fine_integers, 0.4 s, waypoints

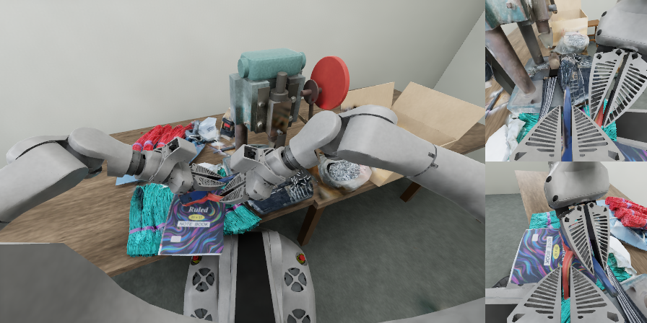R 130 81 73, 15 65 -75, 98 -2 18, 12. L 185 100 79, 36 -67 -65, -92 -37 -13, 16. Base. Camera -228 25 532, 75 0 -67, 0 -100 0
13010,8098,7277,-18243,-19049,-8625,1209,18500,10009,7895,20782,-14988,10638,1604,0,0,0

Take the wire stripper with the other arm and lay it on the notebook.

12982,8105,7275,-18261,-19041,-8597,2844,18517,10062,7796,20815,-15031,10627,0,0,0,-4
